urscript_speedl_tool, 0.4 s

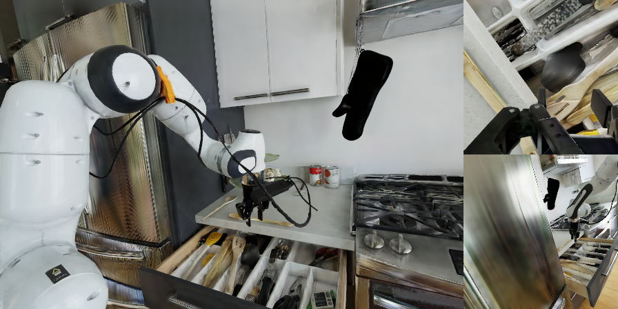R 51 392 795, 0 98 20, -86 10 -50, 48. Camera 454, -1 17 99, 100 9 0

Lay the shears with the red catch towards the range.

speedl(in_tool([0.123, 0.024, 0.018, 0.16, 0.18, 0.65]), a=5)
rq_move(114)
